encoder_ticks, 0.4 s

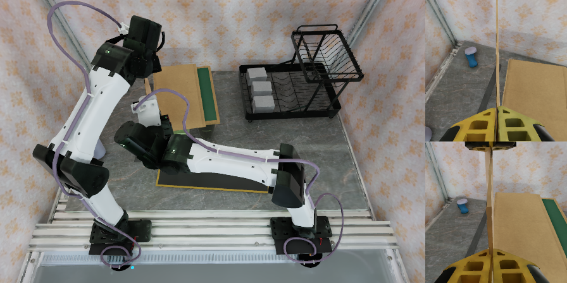R joints 74 116 109 -23 59 26, 278 164 306, 94 21 -28, 22 -98 0, 2. L joints -23 101 118 -63 -34 -29, 429 202 363, 76 26 -60, 31 -95 -1, 2. Camera -131 -2 854, 49 -1 -87, -2 -100 0
2890,3370,3286,1782,2714,2347,2,1788,3196,3394,1327,1663,1720,2

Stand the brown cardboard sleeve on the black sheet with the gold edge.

2894,3200,3062,1923,2590,2237,0,1790,3085,3264,1413,1822,1878,0
